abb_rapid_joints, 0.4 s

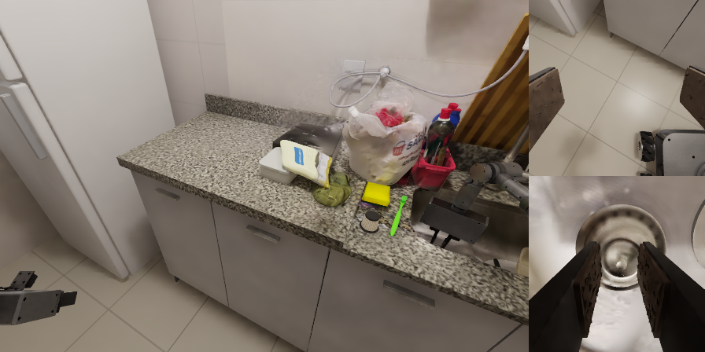R joints 131 -58 -103 -49 57 89 41, 637 -577 33, 1 0 -100, -65 -76 0, 23. L joints 111 117 -80 -145 12 88 -7, 367 459 196, 56 4 -83, 3 -100 -3, 78. Torso joints 199. Base. Camera 81 -1 716, 82 0 -58, 0 -100 -1
T_ROB_R: MoveAbsJ [131.3,-58.0,-103.1,-49.1,56.8,89.2,41.0], vmax, fine, tool0;
T_ROB_R: g_MoveTo 22.8;
T_ROB_L: MoveAbsJ [111.1,116.9,-80.5,-145.2,12.1,87.6,-7.2], vmax, fine, tool0;
T_ROB_L: g_MoveTo 78.0;
Set_torso [199.0];
Set_base [0.0,0.0,0.0];

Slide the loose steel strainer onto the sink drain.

T_ROB_R: MoveAbsJ [131.3,-58.2,-103.2,-48.6,56.8,88.8,40.8], vmax, fine, tool0;
T_ROB_R: g_MoveTo 22.2;
